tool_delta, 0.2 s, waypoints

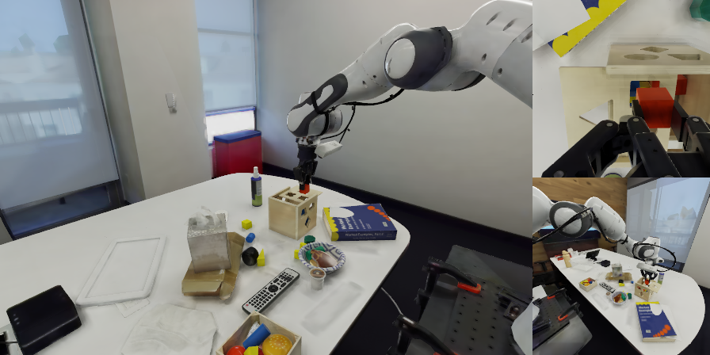R 137 423 1012, -3 100 2, -63 -1 -77, 30. Camera 609, -1 36 93, 100 2 0

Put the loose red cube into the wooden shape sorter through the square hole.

R497499512501499501470
